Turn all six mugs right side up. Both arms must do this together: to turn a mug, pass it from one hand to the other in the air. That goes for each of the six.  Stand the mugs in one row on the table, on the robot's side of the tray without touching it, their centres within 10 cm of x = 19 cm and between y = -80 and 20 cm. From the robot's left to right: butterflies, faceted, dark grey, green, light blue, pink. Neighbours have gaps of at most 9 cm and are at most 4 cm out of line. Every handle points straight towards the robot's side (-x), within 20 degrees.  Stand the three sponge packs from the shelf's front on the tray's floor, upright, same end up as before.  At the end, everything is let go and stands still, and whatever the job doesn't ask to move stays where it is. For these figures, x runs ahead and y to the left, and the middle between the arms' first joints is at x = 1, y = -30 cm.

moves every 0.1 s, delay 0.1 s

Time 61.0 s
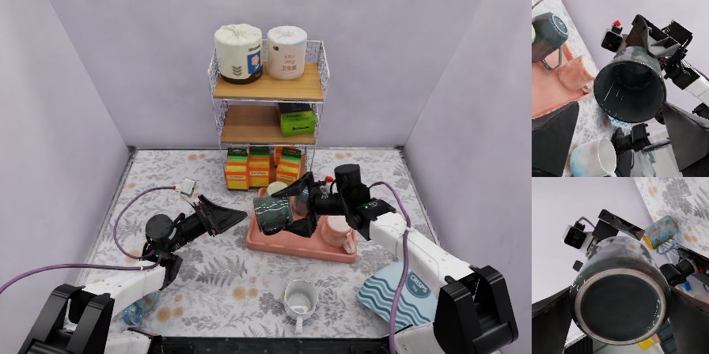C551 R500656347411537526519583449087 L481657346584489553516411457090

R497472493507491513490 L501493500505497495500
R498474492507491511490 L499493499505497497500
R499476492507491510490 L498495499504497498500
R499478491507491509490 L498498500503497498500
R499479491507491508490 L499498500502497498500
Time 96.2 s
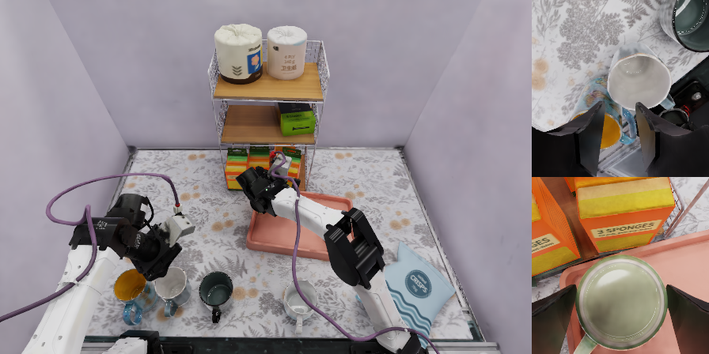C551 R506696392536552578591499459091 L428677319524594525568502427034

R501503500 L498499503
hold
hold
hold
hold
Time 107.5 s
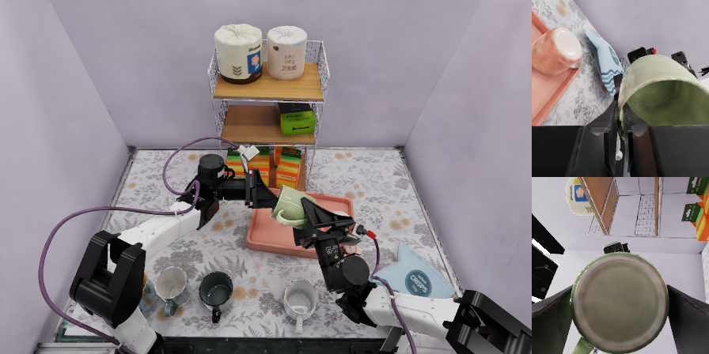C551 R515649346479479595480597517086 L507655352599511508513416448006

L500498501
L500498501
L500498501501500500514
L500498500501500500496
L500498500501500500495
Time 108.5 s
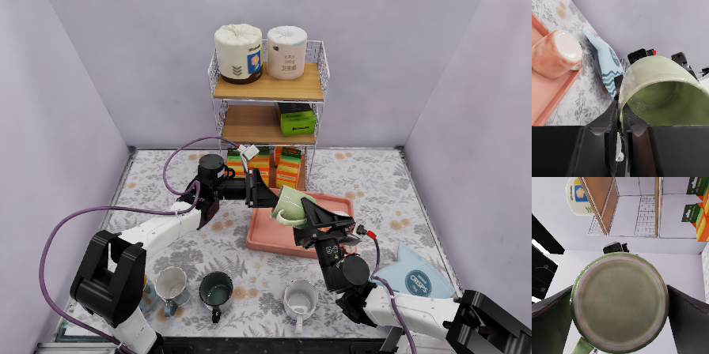C551 R515649346479479596480597517086 L507655352599510508513416447005

R499500499500499500504
R498501499
R498501499
hold
R513506497500499498500 L497500493501501505496
R527510494499498497500 L495501486503501509496
R529509495 L494501485504501510496
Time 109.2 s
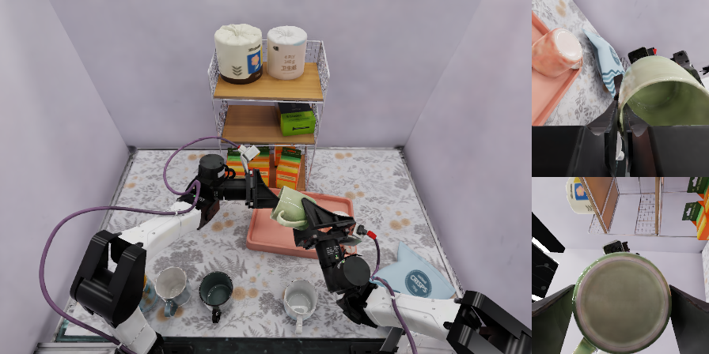C551 R515649345476479595481597517090 L508655351599512506514417447005

R532507505499500492500 L488499478507501514496
R531507515498499485500 L481500476509501518496
R531511522496498478500 L478507469509502523496
R524515522495495473500 L478512462508503527496
R507528522490489467500 L478510459509505527496
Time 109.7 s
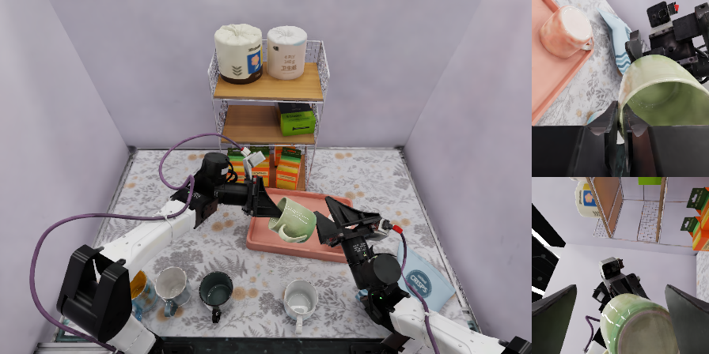C551 R532645346473476593489597522090 L504659344594534508531427439005

R501536524487487464500 L480504455510507527496
R502537523487487464500 L479502457511507526496
R504537522487487464500 L478502460511507525496
R505537521487487465500 L477505464511506525496
R508537520488488465500 L477506467511505525496
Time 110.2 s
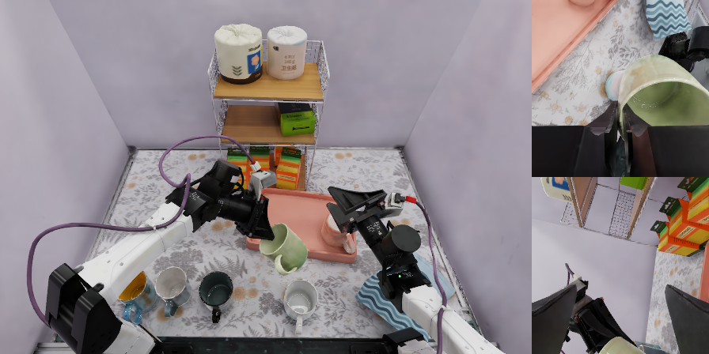C551 R535648354457491590517597517090 L499664331579561507547447429005

R510537518488489466500 L477507471511505525496
R511537516489489466500 L477507475511505524496
R512538515489490467500 L477509481512504524496
R513538513489490467500 L477511485512504524496
R514539511489491467500 L478515487512504524496
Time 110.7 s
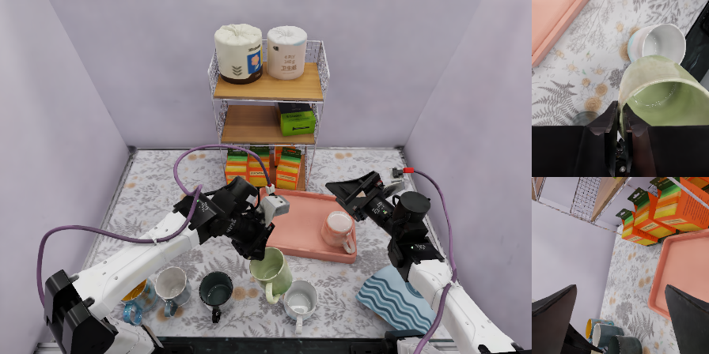C551 R539652360446512584547587517090 L492671322555583510554474420005

R515539510489491467500 L478519489512503524496
R514538507489492469500 L481528493510502519496
R514537505489493472500 L483539495507501516496
R514537502490494474500 L483548496505500513496
R512532500491496480500 L490532499504500507496
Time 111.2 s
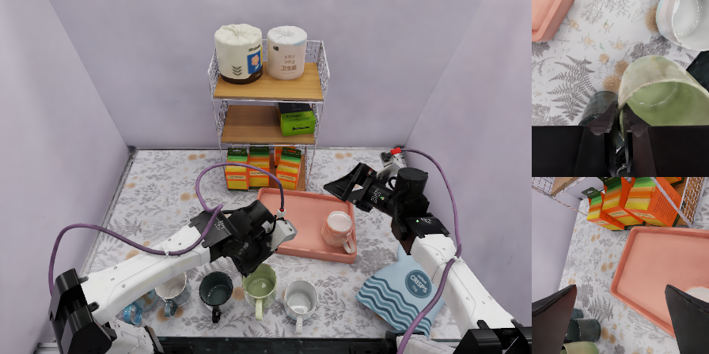C551 R542657364445534576571567521090 L484684318529594518552500415005

R513532501491496479500 L499530502504500502496
R513532502491495476500 L504531504503500498496
R513529503491496478500 L504530503502500498496
R513531502491496475500 L502529500
R513535499491495472500 L504523501
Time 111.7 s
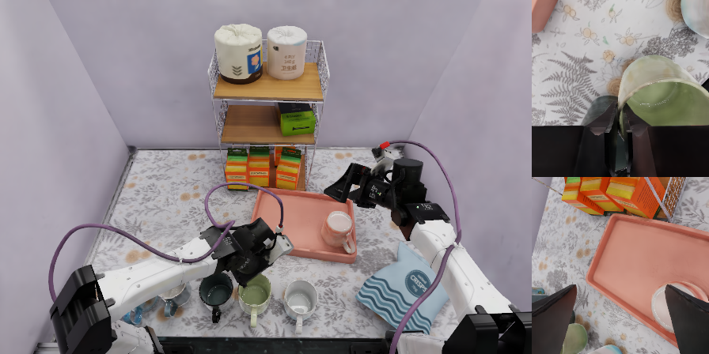C551 R544660365447545572580555525090 L483695318526594520552504415005

R513537499490493469500 L505516501501500497496
R515537499490493467500 L503510499
R517538498490493465500 L502505499
R518538496490493465500 L502503498
R519540495490492464500 L500503497
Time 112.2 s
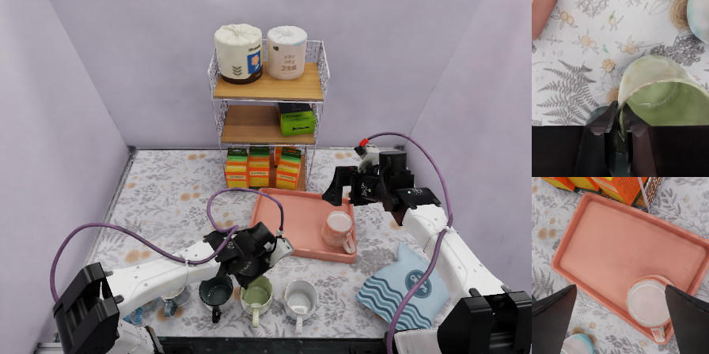C551 R544666366455561565589532532090 L484699319528594522552505415005

R521541495490492464500 L499504496
R520540495490494470500 L499503496
R519537494491497477500 L499502496
R518532494492499483500 L501499498
R516528494493500486500
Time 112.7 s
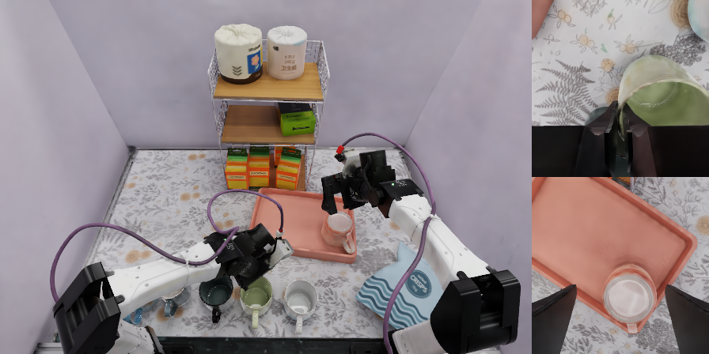C551 R546674367467574559591509540090 L484700318527594522552505415005

R514530493493500488500 L501498499
R512533492492500489500
R512534493492500489500
R511532494493500490500
R511529495493500490500
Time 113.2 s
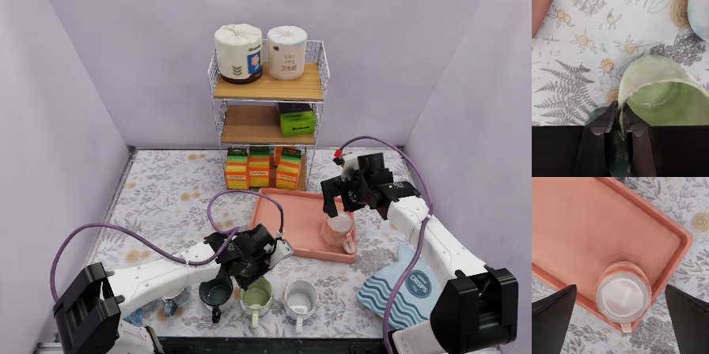C551 R547677366470575559591505540090 L484700318527594521552504415005

R511527494493500491500
R510524494493500491500
R510523494493500492500
R510523493492500492500
R510523492492501492500
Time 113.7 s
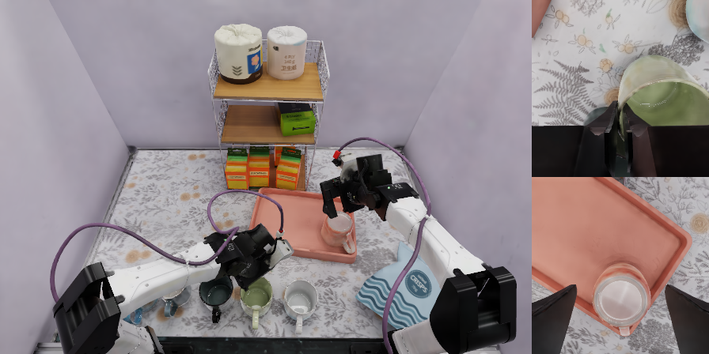C551 R547678367470575559591504541090 L484700318528594521552504415005

R510522492492501493500
R508516492494501494500
R505508493496500496500
R502502496
hold
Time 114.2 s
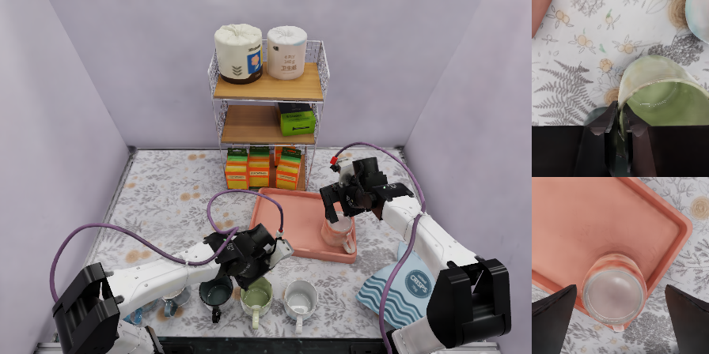C551 R550684365476580554592500540090 L484700318528594521552504415005

hold
R499498501
R499498502
R499498502
R499498502
R499498502
R499498502
R499498502
R499498502
R499498502
R499498502
R499498502
R500498502
R499498502
R498500495 L500500500500500500530
R498502488501499501500 L500500500500500500530
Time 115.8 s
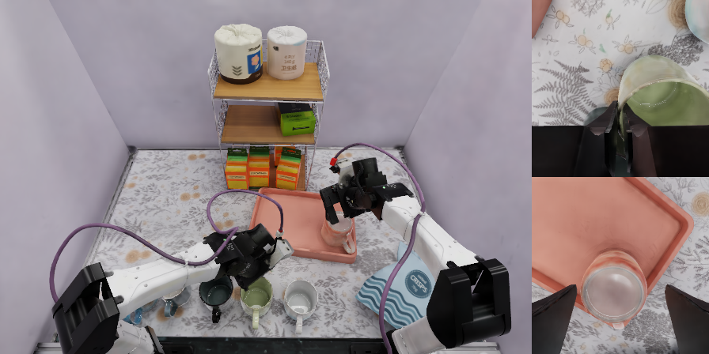C551 R550684364477581554592500540090 L484700318528594521552504415007

R497513486 L500491500500500500526
R499522484 L499484501
R499523489 L498476501
R499519495 L496474499
R499513499504500501500 L493478497499500504500
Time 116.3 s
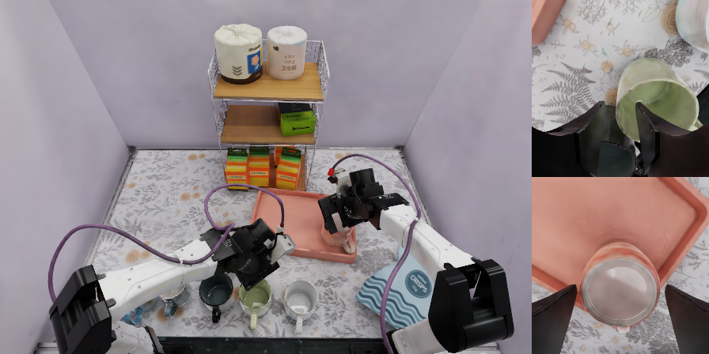C551 R550692360476583551591500541090 L486693319531592523552503415034

R499509501504500501500 L491486496498500505500
R499508500 L491491496497500505500
R499507499 L491494496498500505500
R499508498 L493495497498500505500
R500510496 L493495498498500504500
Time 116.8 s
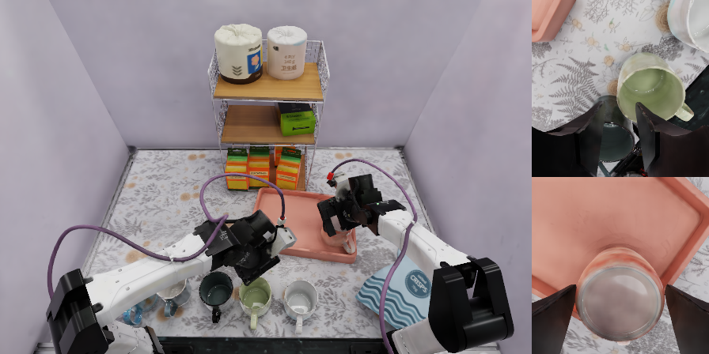C551 R549695361476580554591500541090 L486685319531592522552503415034

R500510496 L494495498499500504500
R500511495 L494496499499500504500
R500511495 L495497499499500504500
R500511495 L495499499499500504500
R500510494 L495502499499500503500
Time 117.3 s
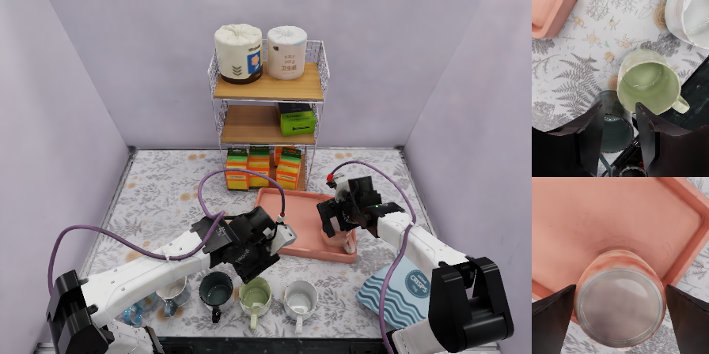C551 R549696362475580555591499542090 L485681318531592522552503415034

R500509494 L495505499499500504500
R500509494 L495506499499500504500
R501509494 L496506500499500503500
R501509494 L496505500499500503500
R501507494 L497505500499500503500
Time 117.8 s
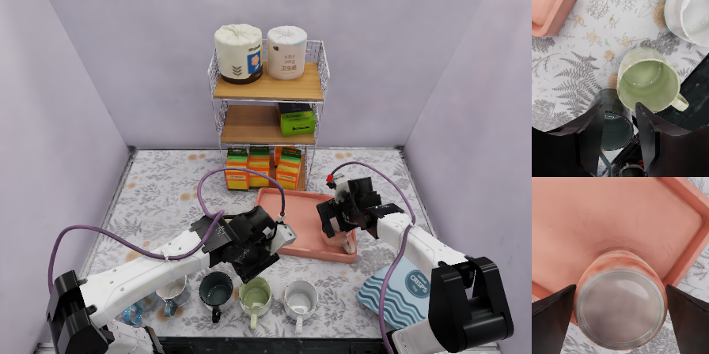C551 R549697361475579555591499542090 L485681318530593522552503415034

R500504497 L497505500
R500502499 L498505501
L499504502
L499504502
L499503501
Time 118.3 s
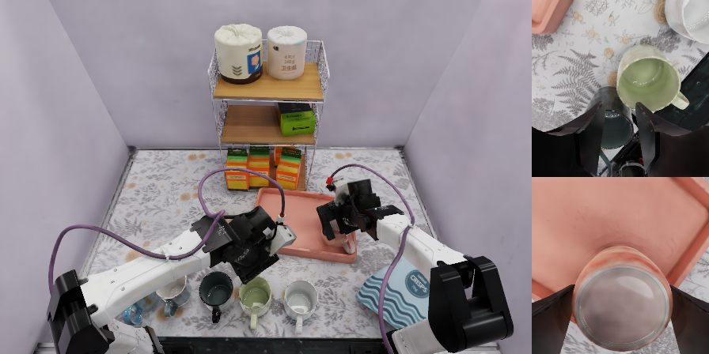C551 R549699360475580554591500542090 L484681318529593521552503415034

hold
hold
hold
R500500500500500500460 L498497504501499497540
R500500500500500500460 L497494506502499493540
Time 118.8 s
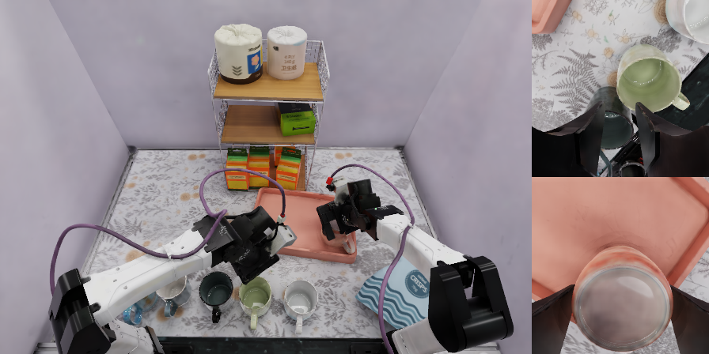C551 R549699360476580554591500541089 L484682318529594520552503415040

R500492500500500500460 L496490509503499489540
R500483499499500500460 L495487511505499486518
R499471499499500501460 L496484511505500482513
R499460500 L499483511506501480500
R494450502500500506490 L500483512505502479500
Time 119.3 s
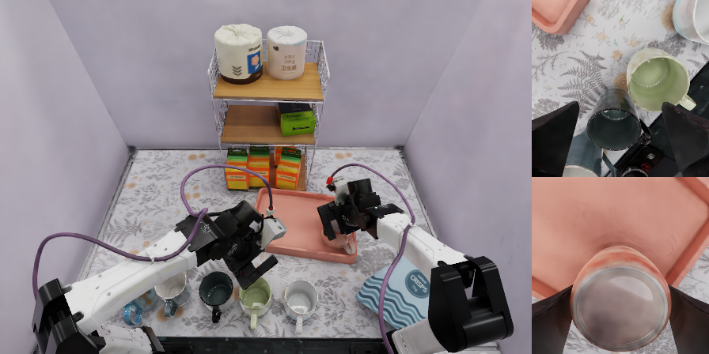C551 R550698359476582552591500541087 L481679321537590525555501417090

R488444503501500511490 L501482512506502479500
R480446501500500518490 L503481512506503479500
R474450498498500523490 L503482512506503479500
R472455495496501528490 L504481512506503478500
R470457495496502530490 L503481512506503478500
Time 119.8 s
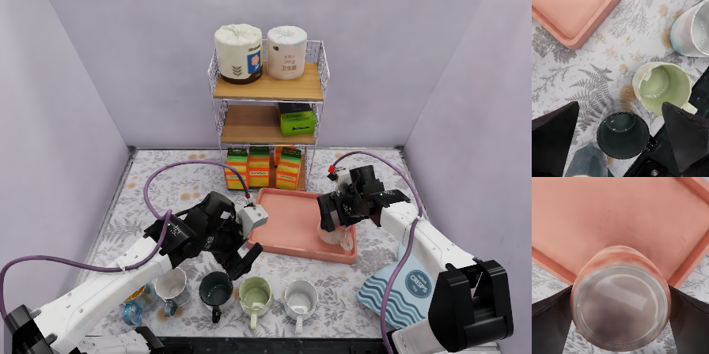C551 R545688358467582547591514540087 L478674326553579531557493418090

R468456496496502532490 L504479512507504478500
R465454497496501533490 L504478511508504477500
R464452498497501534490 L504477511508504477500
R463450499498501535490 L504477511508504477500
R463450500499501535490 L504475511508504478500
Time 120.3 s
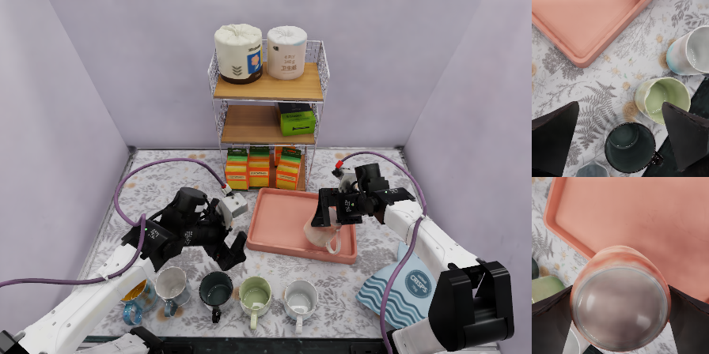C551 R536683355446574539584546530087 L475669331568564536557485419090

R463451498498501536490 L504475511508504478500
R465453495497500536490 L503475510508504478500
R465451494497500536490 L503475510508504477500
R465447494499499536490 L502474509508504477500
R465443494500499536490 L502473509508504477500
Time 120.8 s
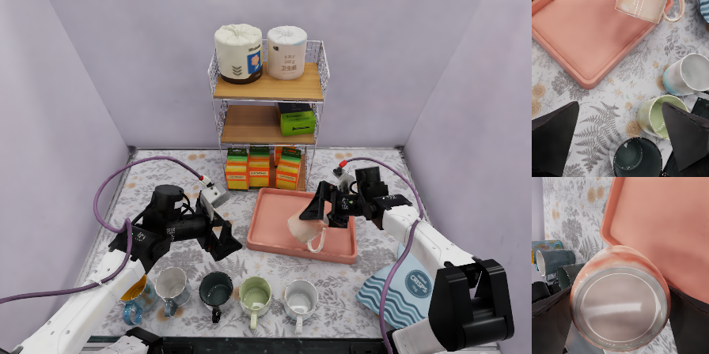C551 R524678354425555537563576514087 L473664337580544541554478419090

R465441493501499537490 L501472509509504477500
R464439491502498537490 L501471508509504477500
R465438490502498537490 L500471508509504478500
R466436491503498536490 L500470507510504478500
R468434492504498536490 L499469507510504479500
